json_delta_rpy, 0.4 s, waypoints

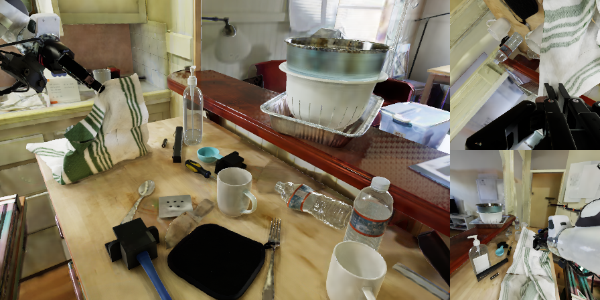R 324 192 263, 58 -69 -43, 36 69 -63, 9. Camera 279 -601 473, 40 80 -45, 90 -44 4

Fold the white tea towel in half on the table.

{"arm": {"position": {"x": -23.2, "y": 66.8, "z": 10.0}, "rotation": {"roll": -1.8, "pitch": -2.0, "yaw": 11.2}, "grip": 0.01}}
